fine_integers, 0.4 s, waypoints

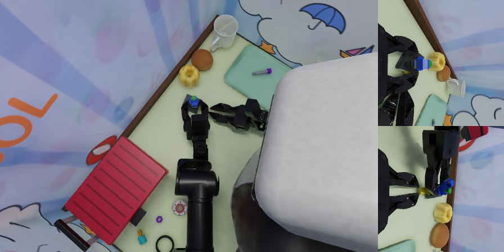R 262 -164 27, 84 18 -51, 21 -98 0, 14. L 339 -146 43, 57 -69 -44, -77 -63 -1, 45. Camera 200 85 871, 12 -17 -98, -82 -58 0
26176,-16369,2736,-26323,-2779,-14909,1353,33870,-14590,4276,21187,-10087,13196,4488

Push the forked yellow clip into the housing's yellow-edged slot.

26049,-16477,2649,-26431,-2787,-14907,812,33784,-14552,4117,21342,-10080,13124,3334
